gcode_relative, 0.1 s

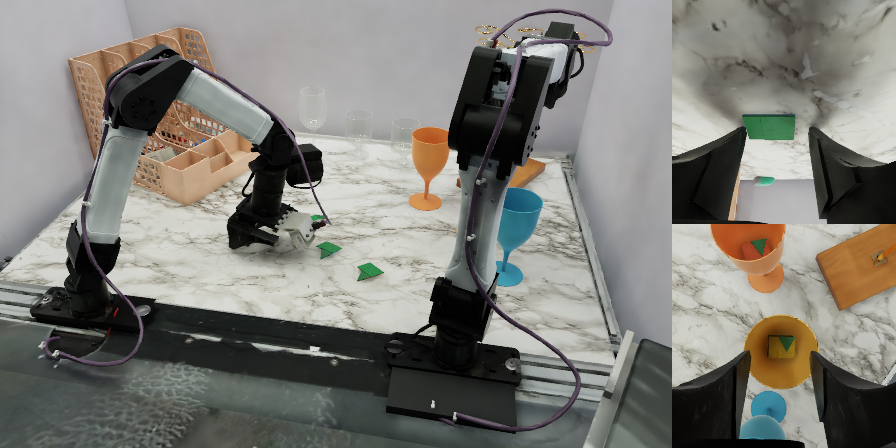R 380 -345 217, 63 42 -65, 56 -83 0, 53. L 254 120 14, 3 21 -98, -99 16 1, 57. Camera -641 -243 687, 81 16 -56, 19 -98 0

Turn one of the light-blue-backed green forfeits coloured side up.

T1 G91 G1 X0.0 Y0.0 Z0.0 A0.0 B0.0 C0.0 S52.3
T2 G91 G1 X0.4 Y0.0 Z-0.2 A0.0 B0.0 C0.0 S55.9
